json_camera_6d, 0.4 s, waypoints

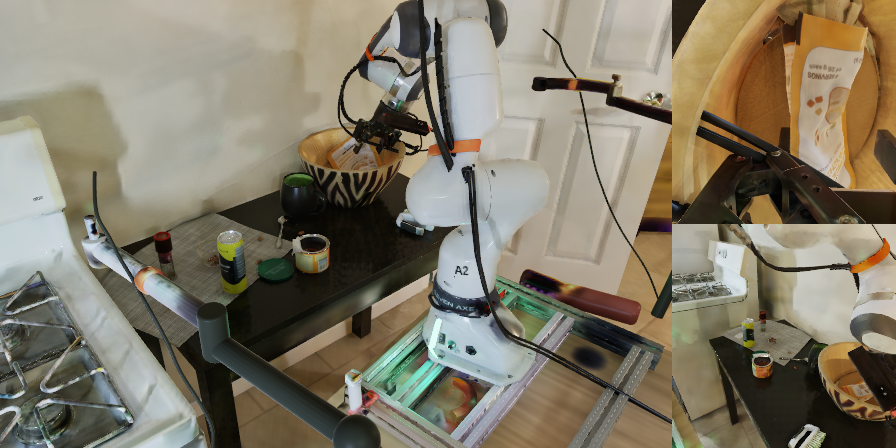R 87 -208 1723, -43 73 53, -84 -12 -53, 65. Camera 859, 0 -85 -52
{"arm": {"position": [0.087, -0.208, 1.723], "rotation": [0.324, 0.675, -0.663, -0.841, -0.116, -0.529], "gripper": 0.065}}

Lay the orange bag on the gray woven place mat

{"arm": {"position": [0.089, -0.216, 1.712], "rotation": [0.353, 0.693, -0.629, -0.775, -0.160, -0.611], "gripper": 0.005}}
